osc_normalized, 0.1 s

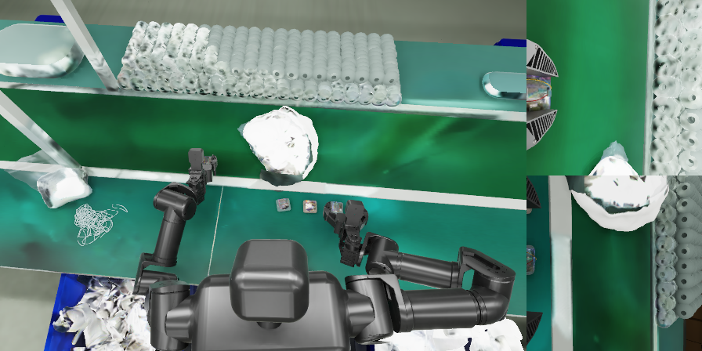R 373 -280 130, 84 -12 -53, -14 -99 0, 94. L 617 227 62, 84 -6 -53, -7 -100 0, 35. Camera -46 7 1196, 45 0 -89, -3 -100 -1

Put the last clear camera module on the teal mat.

[0.000, 0.000, 0.000, 0.000, 0.000, 0.000, -1.00, -0.038, -0.017, 0.000, 0.016, -0.022, -0.042, 1.00]
